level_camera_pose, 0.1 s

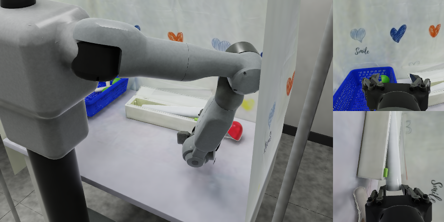R 166 745 1093, 23 20 95, -9 -97 22, 43. L -320 619 1218, 59 25 77, 79 0 -61, 89. Camera 840, 0 56 83, 100 0 0
R542686523523520595491403522043 L420655555559525577579500439089

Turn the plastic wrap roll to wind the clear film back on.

R542685523524523594492404526000
